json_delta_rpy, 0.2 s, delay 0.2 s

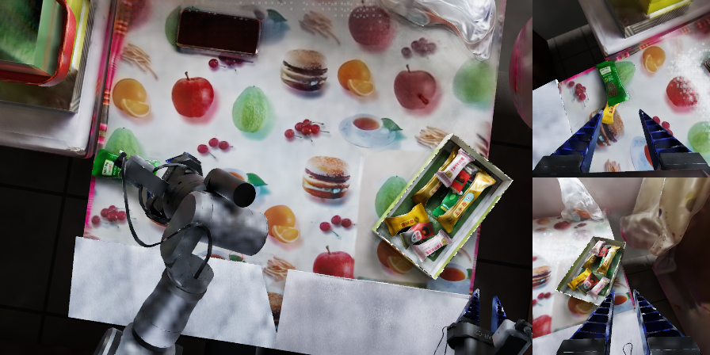R 255 -299 144, 79 -17 -59, -21 -98 0, 33. L 375 309 94, 21 55 -81, 92 -39 -2, 63. Camera 363 105 1084, 4 1 -100, 15 -99 0

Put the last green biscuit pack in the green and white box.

{"left": {"position": {"x": 0.8, "y": 17.0, "z": -6.3}, "rotation": {"roll": -0.5, "pitch": -0.1, "yaw": 5.4}}}
